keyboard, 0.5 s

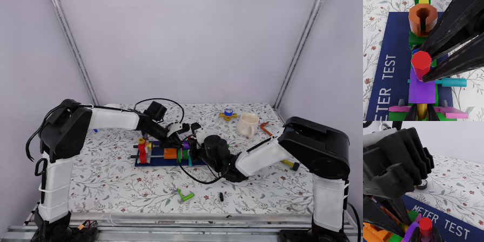R 30 544 512, -51 25 83, 85 1 52, 10. L -16 577 520, 73 69 1, 1 1 -100, 9. Camera 660, -1 64 77, 100 2 0

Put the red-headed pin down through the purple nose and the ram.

R> d1 f5 s1 k1 l1 x10 L> x9
